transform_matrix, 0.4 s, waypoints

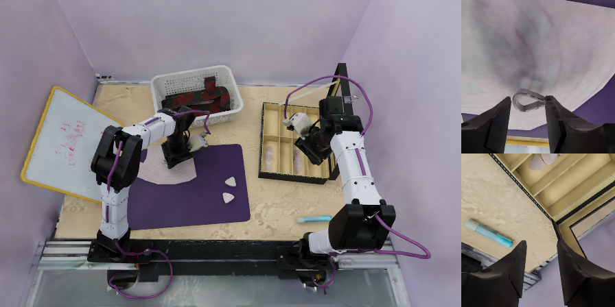R 289 -317 198, 29 7 -95, 75 -64 18, 34. L 333 187 30, -3 2 -100, -91 -41 2, 36. Camera -158 -18 990, 49 -2 -87, 3 -100 4
right matrix: 0.598 0.747 0.290 0.289 0.765 -0.640 0.069 -0.317 0.237 0.181 -0.954 0.198; gripper: 0.034
left matrix: 0.408 -0.912 -0.030 0.333 -0.912 -0.409 0.024 0.187 -0.034 0.017 -0.999 0.030; gripper: 0.036

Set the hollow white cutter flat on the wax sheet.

right matrix: 0.759 0.445 0.475 0.266 0.479 -0.876 0.055 -0.326 0.441 0.185 -0.878 0.262; gripper: 0.037
left matrix: 0.410 -0.912 -0.020 0.331 -0.912 -0.410 0.012 0.186 -0.019 0.013 -1.000 0.036; gripper: 0.030
